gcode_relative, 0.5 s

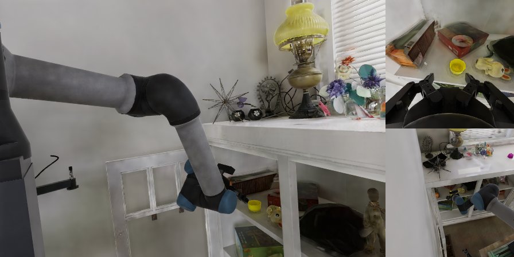R 764 318 63, 75 -3 -66, -4 -100 0, 85. Camera 109 -427 451, 51 85 -7, 85 -52 -8

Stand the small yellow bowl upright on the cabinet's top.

G91 G1 X20.2 Y-21.1 Z-8.6
